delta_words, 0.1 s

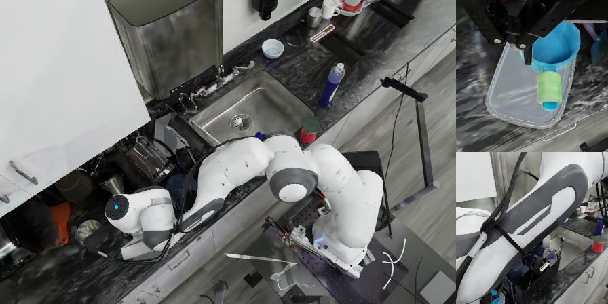R -284 1186 272, 5 100 2, 96 -5 28, 66. Camera 1491, 0 89 46, 100 0 0

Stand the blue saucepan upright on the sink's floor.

R left 2 down 15 near 2 tipleft 1 open 1
